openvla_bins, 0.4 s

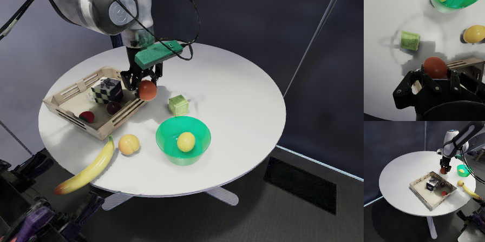R -122 -100 624, -2 70 71, -72 48 -50, 67. Camera 463, 1 -71 -71

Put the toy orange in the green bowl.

146 131 89 129 155 153 79
